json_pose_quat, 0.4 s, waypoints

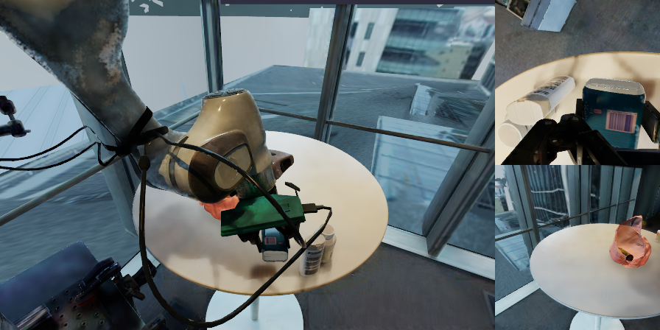R 465 -193 115, 15 -20 -97, -62 74 -25, 58. Camera 163 -391 548, 63 56 -53, 66 -75 -1
{"arm": {"position": [0.465, -0.193, 0.115], "rotation": [0.037, -0.338, 0.933, -0.122], "gripper": 0.058}}

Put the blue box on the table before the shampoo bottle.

{"arm": {"position": [0.449, -0.242, 0.080], "rotation": [0.055, -0.411, 0.902, -0.118], "gripper": 0.017}}
